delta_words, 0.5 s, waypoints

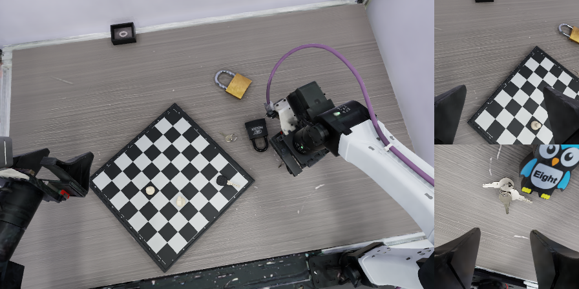R 204 688 146, -10 99 7, 81 4 59, 59. L -281 509 120, 15 32 94, 98 -17 -10, 87. Camera 755, 0 96 27, 100 0 0

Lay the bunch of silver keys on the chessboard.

R down 13 near 6 tipnear 4 ccw 5 tipright 6 close 1
